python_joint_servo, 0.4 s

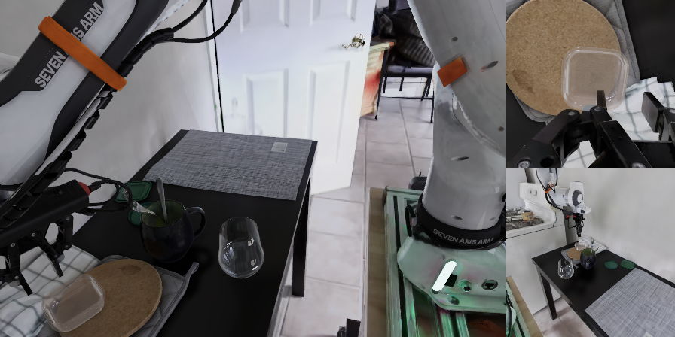R joints 12 31 14 -101 -10 133 55, 605 281 135, 1 2 -100, 42 91 3, 41. Camera 171 507 542, 28 -79 -54, -95 -30 -5
arm.servo_j([0.209, 0.539, 0.248, -1.767, -0.169, 2.316, 0.962])
arm.gripper.move(0.041)

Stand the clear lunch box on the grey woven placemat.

arm.servo_j([0.248, 0.624, 0.221, -1.657, -0.187, 2.267, 1.029])
arm.gripper.move(0.042)
